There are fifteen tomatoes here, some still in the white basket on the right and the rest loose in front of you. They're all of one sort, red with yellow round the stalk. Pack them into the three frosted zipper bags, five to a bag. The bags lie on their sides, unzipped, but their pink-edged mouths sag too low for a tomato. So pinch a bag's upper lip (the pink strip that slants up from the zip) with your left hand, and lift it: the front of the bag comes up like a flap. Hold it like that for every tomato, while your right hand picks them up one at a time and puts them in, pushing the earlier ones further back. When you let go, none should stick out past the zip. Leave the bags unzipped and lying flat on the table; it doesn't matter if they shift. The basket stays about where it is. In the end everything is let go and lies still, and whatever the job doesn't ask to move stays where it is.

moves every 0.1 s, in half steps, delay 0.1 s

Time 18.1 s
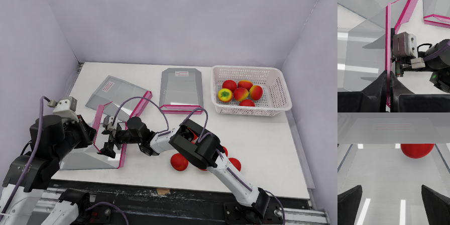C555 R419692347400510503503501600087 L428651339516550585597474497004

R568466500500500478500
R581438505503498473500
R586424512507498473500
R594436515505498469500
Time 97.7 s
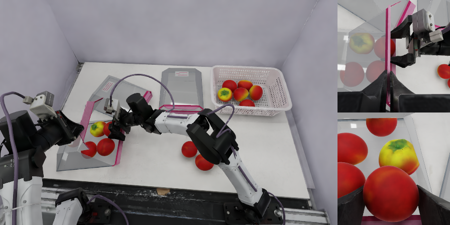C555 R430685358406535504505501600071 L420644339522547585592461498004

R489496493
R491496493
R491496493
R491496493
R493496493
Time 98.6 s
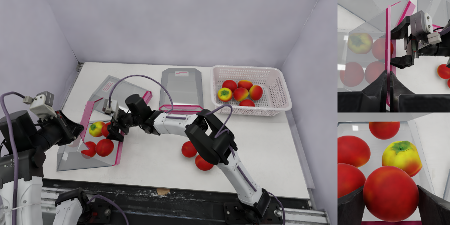C555 R428685357406533503503501600071 L420644339522547585592461498004

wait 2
R494502501500502502490
R486502500500502504490
R472506497499502508490
R459508497499500510490
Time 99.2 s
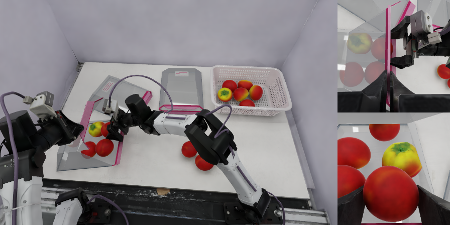C555 R428685357405532502503501600071 L420644339522547585592461498004

R467508496501502508490
R470506497501502508490
R474502499501504508490
R474502503501504508490
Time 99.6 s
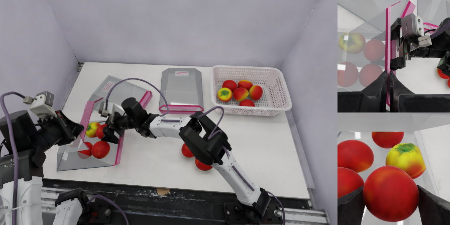C555 R422687356404528501501501600071 L420644339522547585592461498004

R480504504501504506490
R483504506500504504490
R483500506500506504490
R483500506500506504490
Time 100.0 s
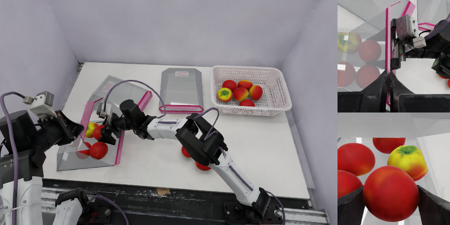C555 R418687356403525500501502600071 L420644339522547585592461498004

R487502506500506504490
R489504507502506502490
R497502508502506500518
R503500510502506500518
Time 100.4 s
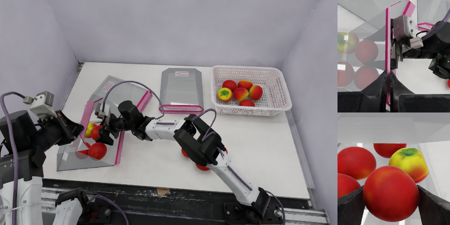C555 R416687355403523500500502600071 L420644339522547585592461498004

R503498510502506500517
R505500509502506498500
R508502513502508498500
R508502513502508498500
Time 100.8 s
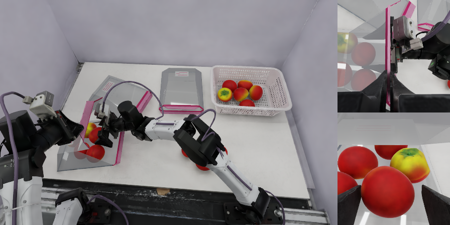C555 R416687355402522499500502600087 L420644339521547586592461498004

R508502513502508498500
R507502511500506498500
R507502511500506498500
R507502509500506498500
R505502509500506498500
R505502506
R504502504
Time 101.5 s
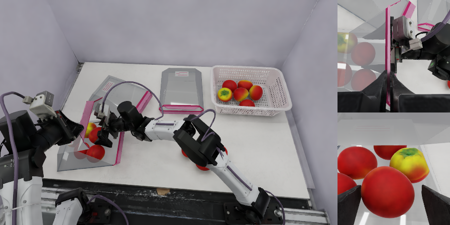C555 R416687355402522501501501600087 L420644339521547586592461498004

R504502502
hold
R502496498
R502494498
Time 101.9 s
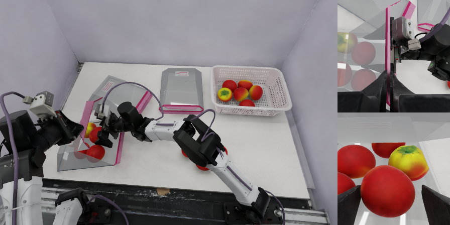C555 R416688355403523502503501600087 L420644339521547586592461498004

R502494498
R502492498
R500492498
R500492498
R520480498499498494500
R538470498500498486500
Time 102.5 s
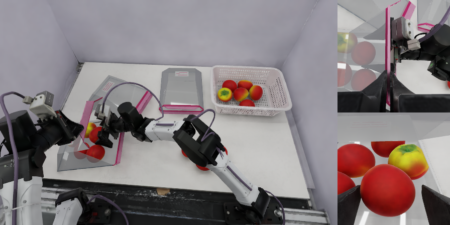C555 R416689355403523503503502600087 L420644339521547586592461498004

R562456497500498478500
R574444500503498472500
R582452497502496468500
R588470492500496462500
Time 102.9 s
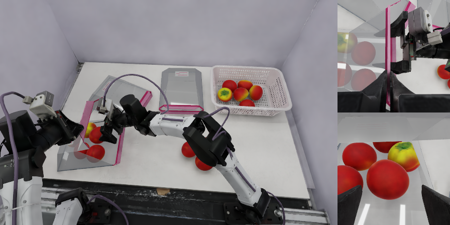C555 R423681356404529504504502600087 L420644339521547586592461498004

R593494487495496458500
R599506485493498455500
R575518485494498464500
R579518483494500466500
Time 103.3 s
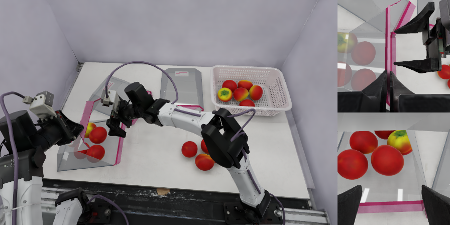C555 R435671356409542504505500600087 L420644339521547586592461498004

R583516483494500468500
R596516479494502466500
R577514485495500472500
R579520483495502474500 L506506499500500502497
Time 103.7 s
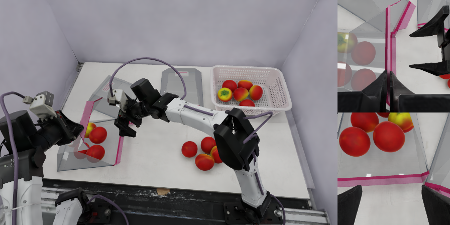C555 R447670354416555505507501600087 L420644339521547586592461498004

R582532479495504474500 L512512501501500506497
R596544473493506473500 L516518500501498508497
R576534481494504479500 L510522503499496506497
R573526486496506480500 L507528507499490510497
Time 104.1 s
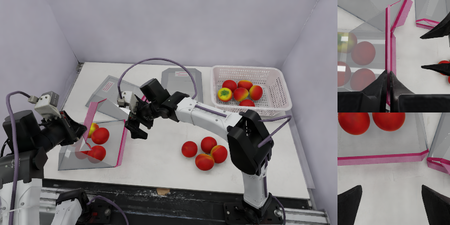C555 R458671352422562507510502599087 L422644338524548584593463495004

R575526485496506480500 L507534511500486514497
R592536477493506477500 L515540512502486520497
R572530482494504481500 L504532516502484514497
R573528484496504480500 L498532520504478514497
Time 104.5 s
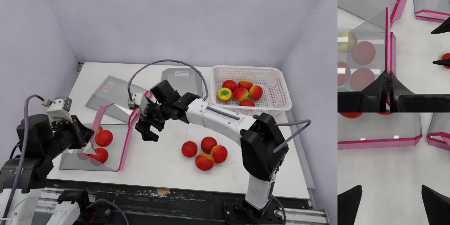C555 R471672350427568510516503599087 L429648336525550583595471488004

R576530481496504478500 L500532522504476514497
R592538473493506475500 L508544521504476522497
R574532479494504479500 L498538520504476518497
R574528481494504479500 L497536525504472520497
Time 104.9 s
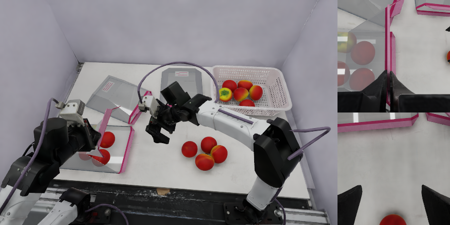C555 R482674348433573513521502598087 L434652335523551583597479486004

R578532479492504479500 L501536526506472521497
R596540475489506475500 L509546525506474532497
R578534477489504477500 L499540522507476529497
R576530477491504477500 L491538523507474529497
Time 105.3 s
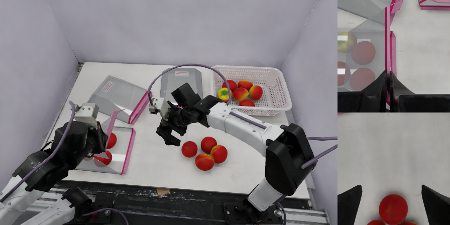C555 R494675346439578515526502596087 L439656336518552583598488487004

R578532475491504477500 L486540520508476535497
R595540469489506475500 L490548515507476542497
R578534475490504479500 L483544514506478538497
R576530475490504479500 L481548514507478540497
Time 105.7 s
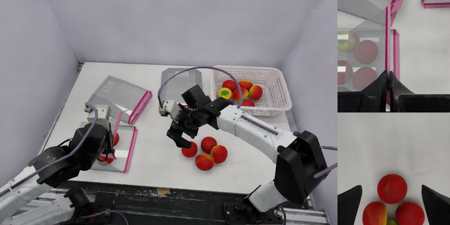C555 R505677344446582518532500595087 L444659337511552584599498488004

R577532473489502477500 L479550510507480542497
R591536470487504473500 L483556508507480547497
R595536469485504474500 L483568508509480557497
R587532470487504475500 L483574506509482561497
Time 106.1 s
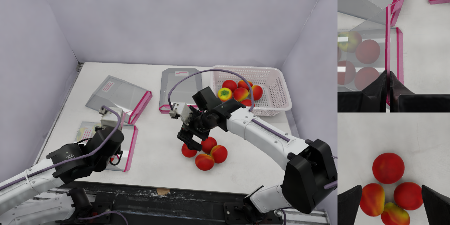C555 R516678342453586520536499593087 L447662338504552585599511489004

R559530473486500481500 L478582504508482568497
R536528476486496485500 L474584501508482570497
R516522482489494489500 L468586500508484570497
R510522483489494491500 L460578499509484563497
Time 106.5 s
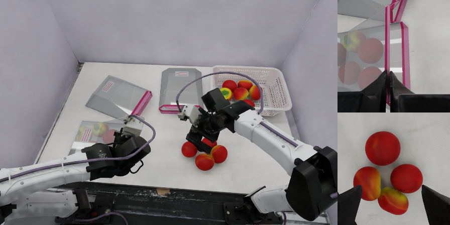C555 R524679341459589520539498592087 L452670338492549587594534490004

R508522485489496493500 L453560497508486551497
R508522485489496493500 L449550496507486545497
R506520485489496493500 L449544494507488542497
R505518489491496495500 L449542494507488542497
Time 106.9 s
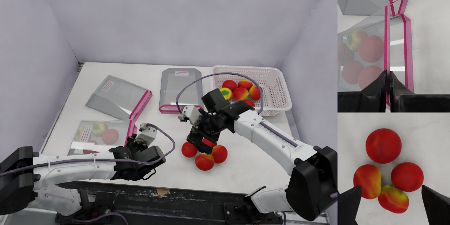C555 R525680340460590519538498592087 L454680339479545587583555491004

R501514494494498497500 L449538492506490538496
R500508498 L451530492506490534496
L453526491506490532496
L453526491506490532496
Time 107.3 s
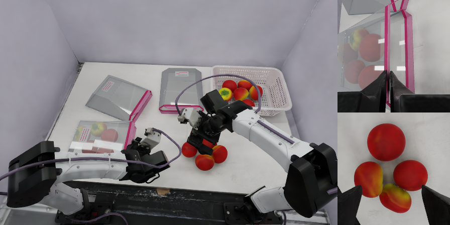C555 R526682339462591515537500593087 L453684339474541587577563493004

L455526491504492532496
L455520493505492526496
L457512493504492522496
L457508493504492518496
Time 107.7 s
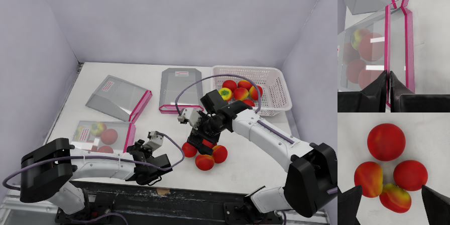C555 R526682339462591515537500593087 L453687339470538588572569494004

L457506493504492516496
L459506493504494516496
L459506493504494516496
L461506492504494516496
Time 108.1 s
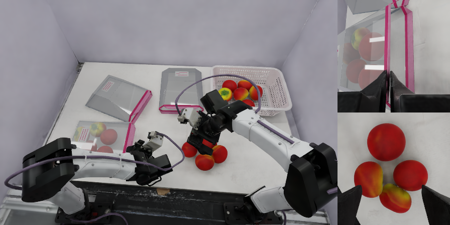C555 R526682339462591515537500593087 L453687339470538587571570495004

L463504492502496516496
L471502495501496512496
L482496498501498508496
L492494501501500506496
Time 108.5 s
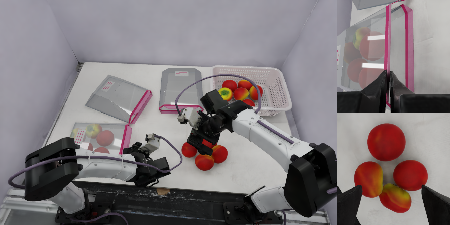C555 R526682339462591515537500593087 L449689338466536587568573497004

L496494502
L498494502
L498494502
L498494502
L498494502
L498494502
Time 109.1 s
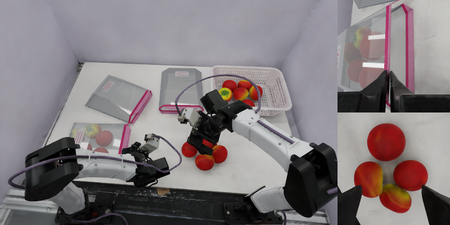C555 R526682339462591515537500593087 L448689338465536587568573497004

L500494502
L500494502
L502494502
L502494502
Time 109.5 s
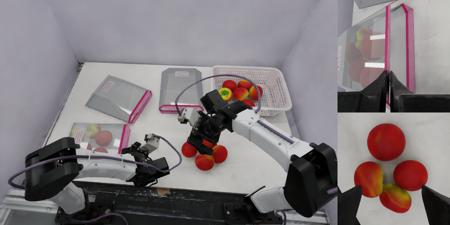C555 R526682339462591515537500593087 L448689338465536587567574496004

L502494502
L502494502
L502496502504500500539
L502496502504500500539
L502496502504500498534
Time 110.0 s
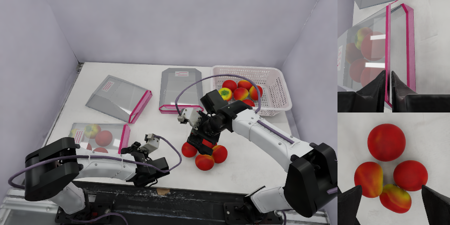C555 R525682339462591515537500593087 L447689338465536587566575496008

L504498502
L504498502
L504500500
L504500500
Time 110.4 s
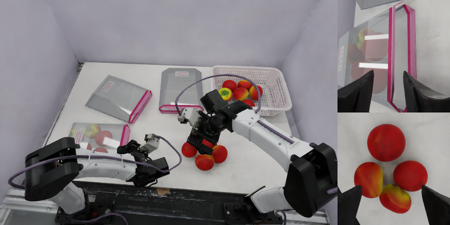C555 R525682339462591515537500593087 L447688338465535587566575497042

L517488492
L532476484500500498500
L547464507500506502500
L560460531501514506500
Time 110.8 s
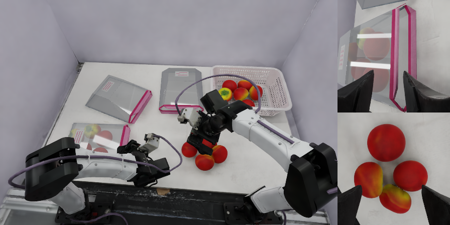C555 R525682339462591515537500593087 L449686337465534587567574498042

L541476562499518512500
L536486585500522514500
L533490595503524510500
L542492600503530508500
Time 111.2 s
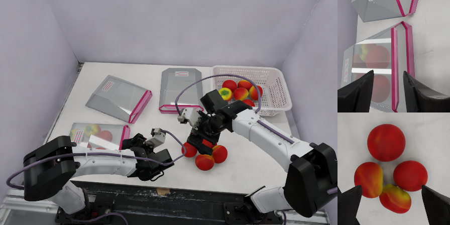C555 R525682339462591515537500593087 L452684345468533589563578494042

L556492604503534506500
L564492605502536502500
L570496607502538502500
L572504605500540504500
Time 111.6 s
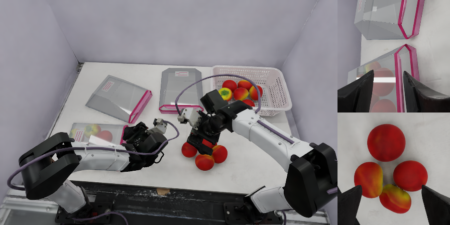C555 R525682339462591515537500593087 L454683358473530591558581490042

L572504603500542504500
L570502599502542502500
L569496593506540497500
L566494583507536495500
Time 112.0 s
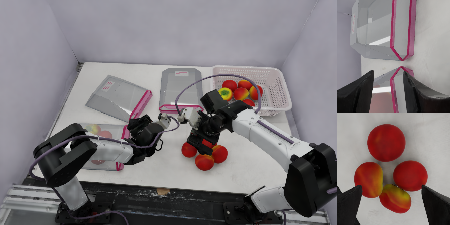C555 R525682339462591515537500593087 L456687368480532592551584482042

L562494571509534495500
L557492560509530493500
L550492549509526491500
L541492540509522491500
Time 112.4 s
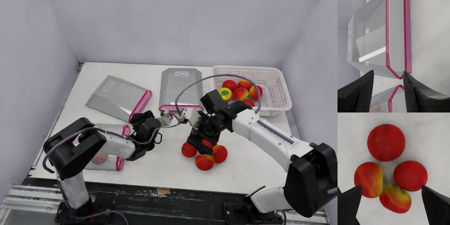C555 R525682339462591515537500593087 L459690377488532594547585477042

L536494536509520491500
L532498533507520491500
L527504529507518491500
L525506525505518493500
